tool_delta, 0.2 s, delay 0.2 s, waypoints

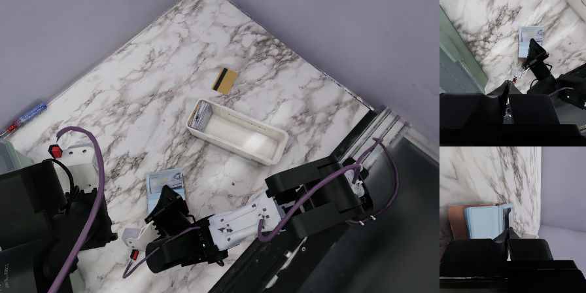R -144 719 109, -65 45 62, -12 -86 50, 1. L -212 520 27, -8 91 40, 98 1 17, 0. Camera 752, 0 95 31, 100 0 0

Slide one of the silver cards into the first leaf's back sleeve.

R472583487496471570499 L500500500500500500500
